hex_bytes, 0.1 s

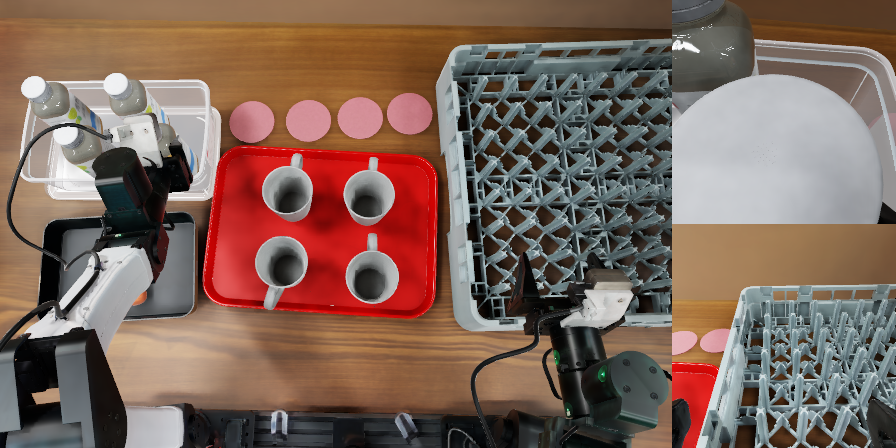R 282 646 102, 1 27 96, 100 1 -1, 88. L -305 755 318, -11 52 85, 99 1 12, 56. Camera 880, -2 97 23, 100 2 0

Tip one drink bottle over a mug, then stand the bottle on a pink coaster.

8008008008008008001148288007ED80080D801D70
